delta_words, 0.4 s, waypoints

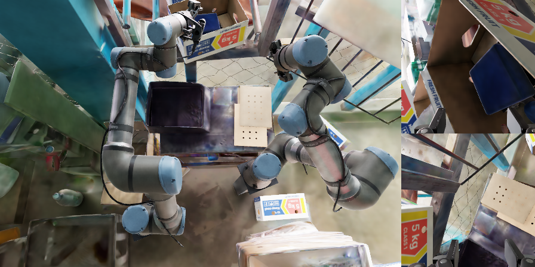R 268 868 536, -1 90 43, 36 40 -84, 54. L -13 907 772, 40 61 68, -29 79 -54, 69. Camera 2031, 0 95 30, 100 0 0

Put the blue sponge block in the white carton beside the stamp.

R right 0 tipaway 0 open 1 L up 77 near 46 tipaway 0 open 1
